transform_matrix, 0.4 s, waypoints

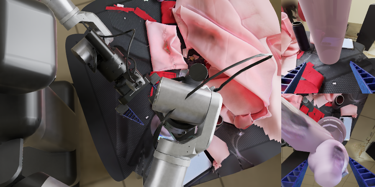R 353 -120 323, -1 2 -100, 51 -86 -2, 93. L 326 -42 90, 61 -74 -27, -77 -64 0, 103. Camera 271 -246 1368, 1 20 -98, 100 -7 0
right matrix: 0.858 0.514 -0.008 0.353 0.514 -0.858 0.018 -0.120 0.002 -0.020 -1.000 0.323; gripper: 0.093
left matrix: 0.178 -0.770 0.612 0.326 -0.209 -0.638 -0.742 -0.042 0.962 0.004 -0.274 0.090; gripper: 0.103

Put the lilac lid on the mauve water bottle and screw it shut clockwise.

right matrix: 0.862 0.506 -0.002 0.357 0.506 -0.862 0.000 -0.119 -0.002 -0.001 -1.000 0.321; gripper: 0.070
left matrix: 0.174 -0.782 0.598 0.328 -0.211 -0.623 -0.753 -0.046 0.962 0.004 -0.273 0.085
